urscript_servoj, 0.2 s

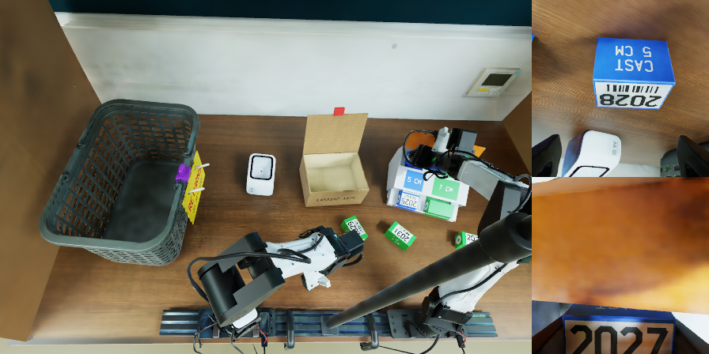R joints -13 109 71 -11 -11 9, 492 -331 115, 68 4 -74, -19 -95 -23, 57. L joints -62 85 47 -54 -33 88, 187 103 90, 46 28 -84, -52 85 0, 75. Camera -119 211 940, 54 -3 -84, 0 -100 4
servoj([-0.2341, 1.9052, 1.2386, -0.1895, -0.1853, 0.1642]) # right
rq_move(108) # right
servoj([-1.0818, 1.4786, 0.8164, -0.9413, -0.5756, 1.5285]) # left
rq_move(62) # left

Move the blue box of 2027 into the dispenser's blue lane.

servoj([-0.2486, 1.9087, 1.2267, -0.1992, -0.2201, 0.1416]) # right
rq_move(136) # right
rq_move(61) # left
